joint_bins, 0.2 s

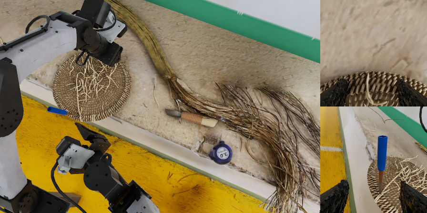R joints 73 133 76 47 6 -18, 201 268 95, 39 90 -17, 89 -32 33, 56. L joints 1 123 91 -38 3 9, 482 317 24, 33 -5 -94, -16 -99 0, 55. Camera 153 2 749, 30 13 -94, 40 -92 0

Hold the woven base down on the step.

128 129 128 127 128 128 149 127 132 132 139 129 126 150
